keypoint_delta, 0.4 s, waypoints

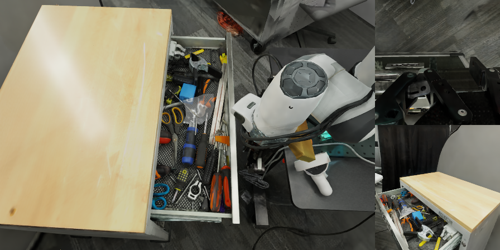R 165 639 221, -5 100 -2, -5 -3 -100, 44. Camera 559, 0 89 45, 100 0 0

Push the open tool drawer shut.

R491505496502499496502499505
